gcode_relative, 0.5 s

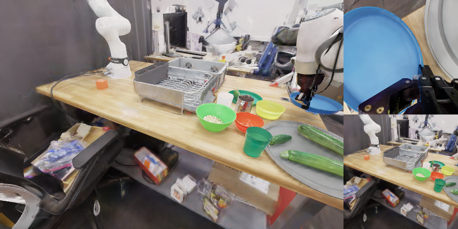R 498 -267 86, -13 -37 -92, -12 93 -35, 3. Camera 263 485 390, 75 -38 -54, -45 -89 1

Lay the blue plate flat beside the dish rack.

G91 G1 X16.1 Y57.0 Z26.3 A0.0 B0.0 C0.0 S0.0
